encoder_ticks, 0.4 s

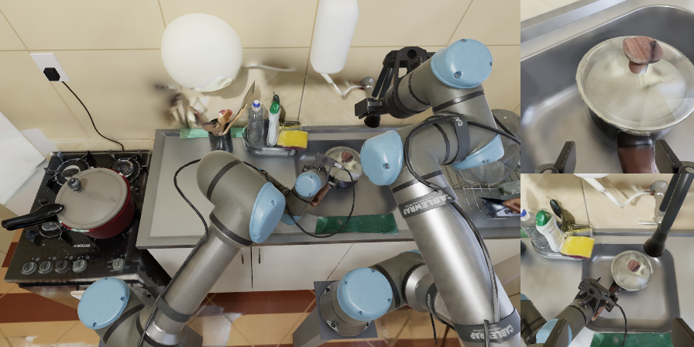R joints -72 -54 -110 -78 84 15, 374 -358 634, 49 2 -87, 3 -100 -1, 88. L joints -135 -148 -91 12 97 -7, 514 -336 140, 58 -41 -71, -58 -82 0, 70. Camera -162 -42 1219, 54 -3 -84, -3 -100 1
1231,1436,791,1159,3000,2215,88,517,365,1014,2184,3154,1970,70

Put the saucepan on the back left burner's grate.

1231,1436,791,1159,3000,2215,88,500,313,1059,2182,3163,1963,70
